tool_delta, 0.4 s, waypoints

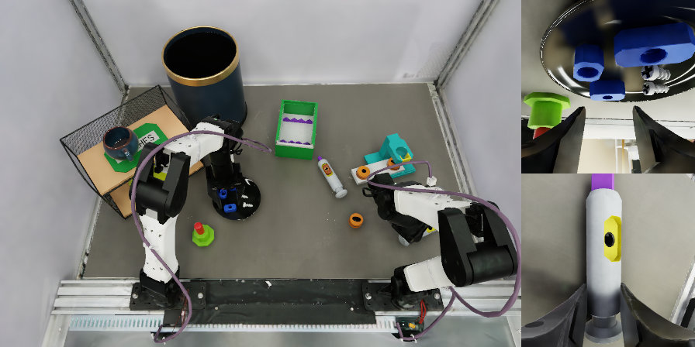R 407 941 323, 74 68 5, 39 -36 -85, 32. L -122 921 419, 4 97 -25, 98 0 18, 51. Camera 965, -3 87 48, 100 3 0

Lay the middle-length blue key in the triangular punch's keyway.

R500500500500500500468 L505498520500501499499
